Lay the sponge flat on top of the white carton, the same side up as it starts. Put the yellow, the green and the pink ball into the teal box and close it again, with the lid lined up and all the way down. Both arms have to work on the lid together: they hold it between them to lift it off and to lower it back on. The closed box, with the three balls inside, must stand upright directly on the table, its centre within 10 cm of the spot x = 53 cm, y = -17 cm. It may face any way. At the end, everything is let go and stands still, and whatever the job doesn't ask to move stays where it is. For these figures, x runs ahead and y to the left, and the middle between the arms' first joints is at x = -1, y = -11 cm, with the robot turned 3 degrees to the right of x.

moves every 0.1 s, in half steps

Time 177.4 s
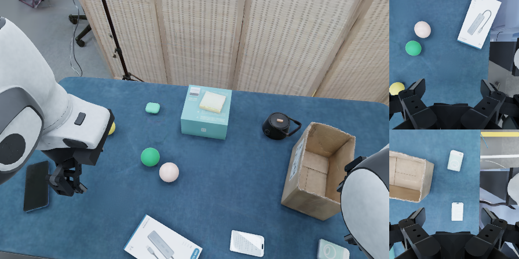C556 R568619279500600497483497401085e547532165 L443618302501600500484500401085e423532186

L517508520500502502500
L533516540
L557528572501504506500
L567534589501504508500
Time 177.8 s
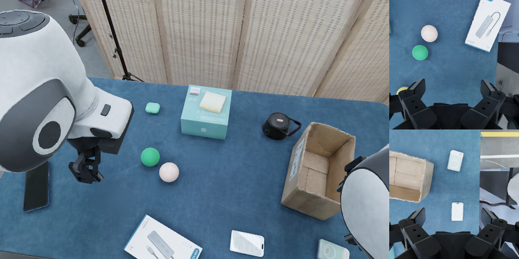C556 R568619279500600497483497401085e547532165 L451622311498600501482501402085e426528198

L574534598501504510500
L574534598501504510500
L572534598503504508500
L574534598503506508500
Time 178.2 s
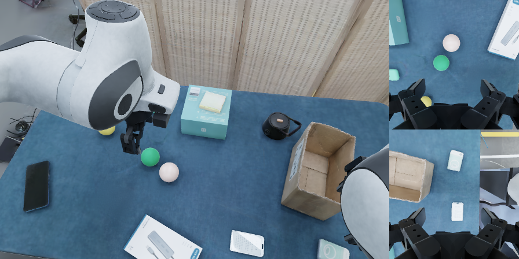C556 R568619279500600497483497401085e547532165 L467630331492600503478501402085e433525224

L574536598501506508500
L575534600501504510500
L575534600501504510500
L572534596501504510500
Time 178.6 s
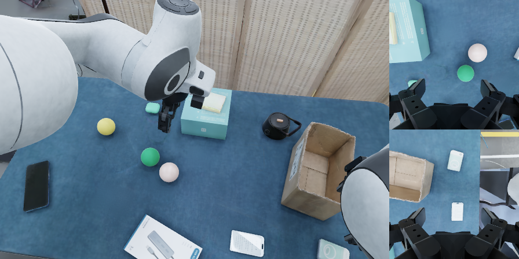C556 R568619279500600497483497401085e547532165 L482638351487599505474501404085e441531249

L574534596501504510500
L574534598501504510500
L575534600501504510500
L575534600501504510500
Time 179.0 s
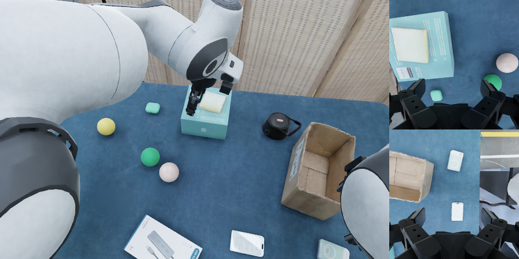C556 R568619279500600497483497401085e547532165 L498645371481598507470501405085e451545269

L568532594501504510500
L567530589501504508500
L551520568501504506500
L537514552501502506500
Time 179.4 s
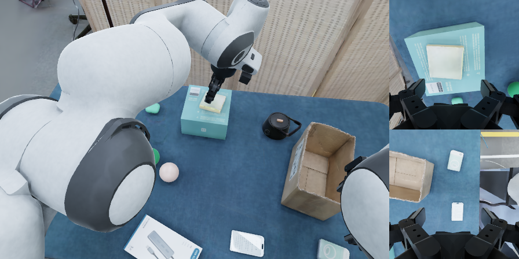C556 R568619279500600497483497401085e547532165 L511652386477597508467500406085e461563282

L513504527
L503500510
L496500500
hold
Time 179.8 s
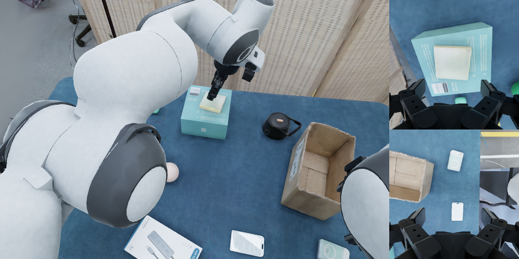C556 R568619279500600497483497401085e547532165 L512652389475597508467500405085e463568284

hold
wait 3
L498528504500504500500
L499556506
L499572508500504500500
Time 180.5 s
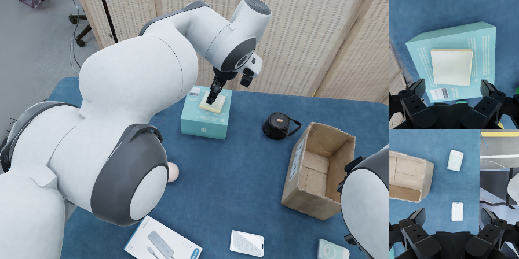C556 R568619279500600497483497401085e547532165 L511659389475597508465499406085e463570285

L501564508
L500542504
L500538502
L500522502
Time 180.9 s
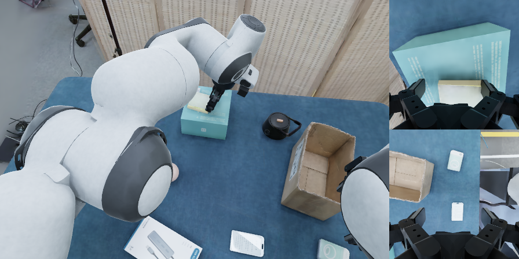C556 R568619279500600497483497401085e547532165 L511669389475597508464499407085e464574287

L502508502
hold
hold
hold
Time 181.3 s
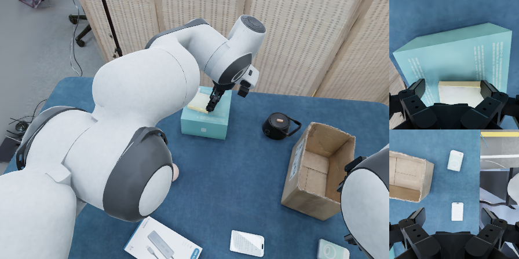C556 R568619279500600497483497401085e547532165 L512669390476597509464499407085e464575287

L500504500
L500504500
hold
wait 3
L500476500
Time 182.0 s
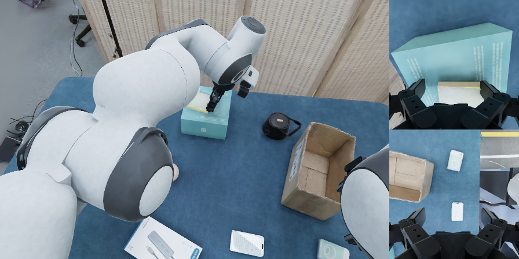C556 R568619279500600497483497401085e547532165 L511669390475597509465499406085e464574287

L498452500
L468450498
L437466494498498500500
L437508496
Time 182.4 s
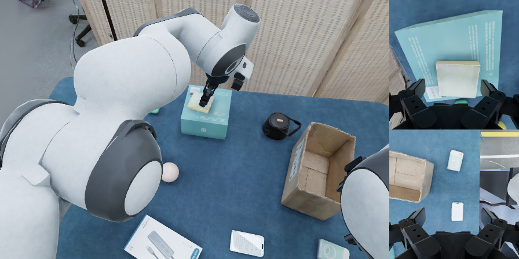C556 R568619279500600497483497401085e547532165 L504662390475596509466500406085e461569285

L461530497
L491536493
L500534496
L498514500
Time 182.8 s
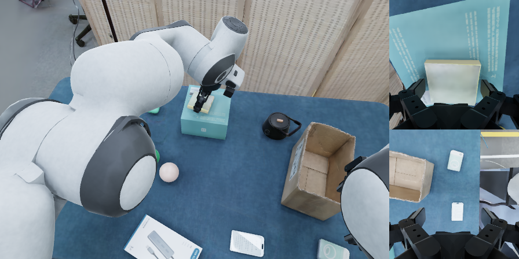C556 R568619279500600497483497401085e547532165 L501670390476597509465500406085e459568286

hold
L500492498
L498494496
L498494496
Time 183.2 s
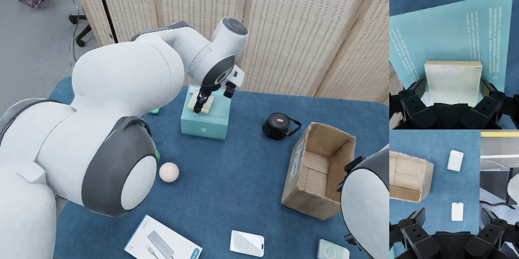C556 R568619279500600497483497401085e547532165 L501670390476597509465500406085e459569286

L498494498
hold
hold
hold
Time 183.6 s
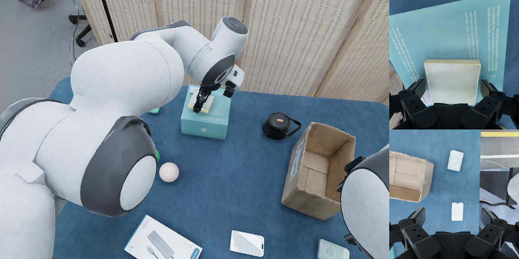C556 R568619279500600497483497401085e547532165 L501669390475597509465500406085e459568286

L500500500500498500460
L500498500500498500460
L500498500500500500460
L500498500500500500460
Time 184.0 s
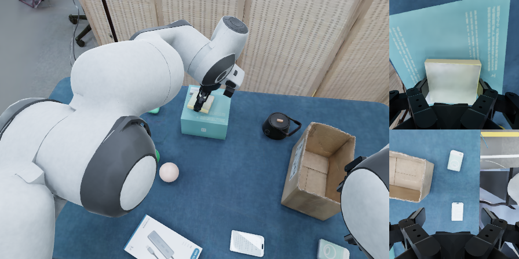C556 R568619279500600497483497401085e547532165 L501669390475596509466500406071e459568286

L499474494500500500460
L499448490500500500460
L490454447500486500490
L480484406500470498490
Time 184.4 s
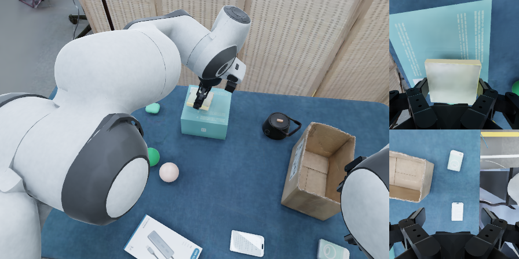C556 R568619279500600497483497401085e547532165 L500661383475597507473500404071e458560281

L473518376500464500490
L473520376502464500490
L475516376500466500490
L477518374502466498490
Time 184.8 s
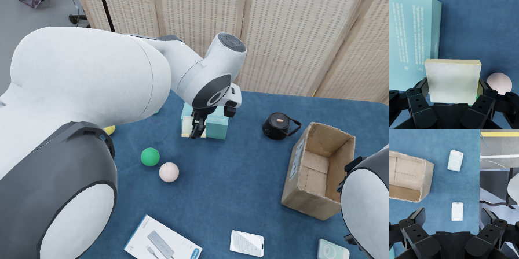C556 R568619279500600497483497401085e547532165 L494665357474596499500499400071e454546269

L473518374502464500490
L473518374502464500490
L477516376502464500490
L477518378502464498490
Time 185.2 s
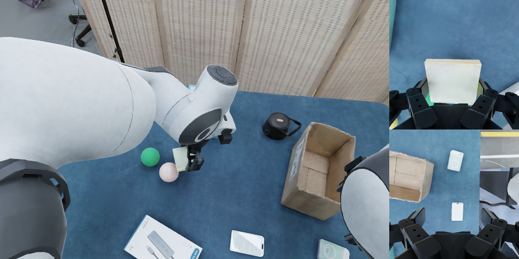C556 R568619279500600497483497401085e547532165 L489669331474596492528500404071e450536257

L475518374502466498490
L475518376502466498490
L477516376502464500490
L477518376500464500490
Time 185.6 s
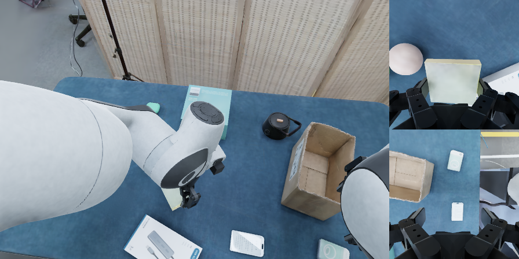C556 R568619279500600497483497401085e547532165 L483673304477596486552500415071e446530245

L477518376500466500490
L477518376502464498490
L480516386502466498490
L481516394502470498490
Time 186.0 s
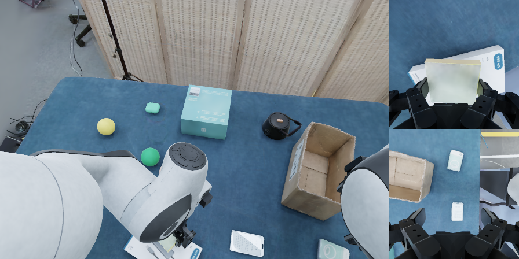C556 R568619279500600497483497401085e547532165 L478677279482596480573500431071e441526234

L489526429502480500490
L495534456502488500490
L500540486
L502538496
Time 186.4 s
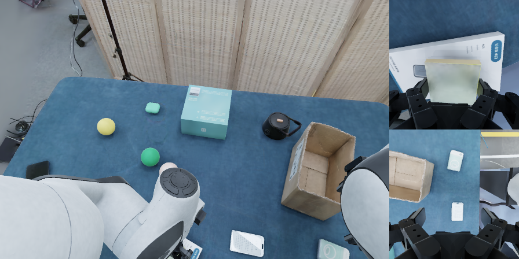C556 R568619279500600497483497401085e547532165 L476683271483596479578500437071e442527234

L502522502
L500506502
L500496504
hold
